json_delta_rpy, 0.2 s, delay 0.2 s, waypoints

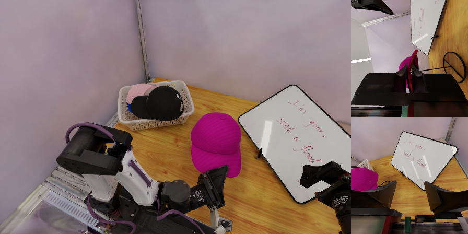R 262 -278 236, 98 6 -21, 0 -96 -29, 85. L 198 -28 186, 72 -69 0, 13 13 -98, 8. Camera -121 -4 732, 62 28 -73, 41 -91 -1

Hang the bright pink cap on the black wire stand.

{"right": {"position": {"x": 0.0, "y": -0.1, "z": 0.3}}, "left": {"position": {"x": -0.5, "y": 3.1, "z": -10.4}, "rotation": {"roll": -0.6, "pitch": 0.0, "yaw": 0.5}, "grip": 0.00}}
